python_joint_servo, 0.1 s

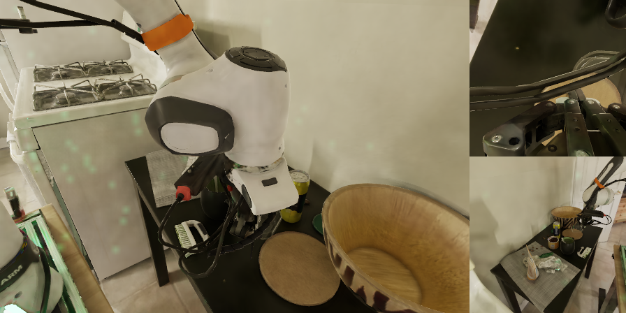R joints -30 -2 -1 -154 19 156 23, 380 -219 121, 15 6 -99, 94 31 17, 3. Camera 106 -430 512, 61 59 -53, 72 -70 4
arm.servo_j([-0.522, -0.037, -0.024, -2.682, 0.323, 2.730, 0.405])
arm.gripper.move(0.003)

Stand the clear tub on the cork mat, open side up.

arm.servo_j([-0.553, 0.099, -0.044, -2.571, 0.379, 2.757, 0.265])
arm.gripper.move(0.000)
